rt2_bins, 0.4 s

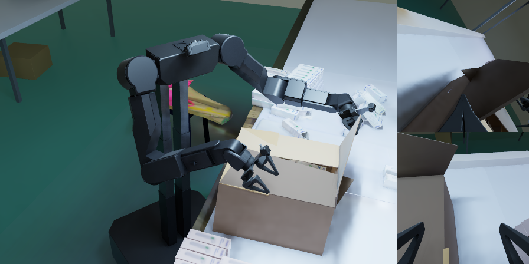R 615 32 330, 75 44 -50, 50 -86 0, 99. L 578 517 328, 80 -54 -25, -17 -62 77, 0. Base. Camera 1367 -765 1266, -69 46 -56, 55 83 0

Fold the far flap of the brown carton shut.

0 128 128 128 128 128 128 0 95 100 137 157 131 123 255 128 128 128
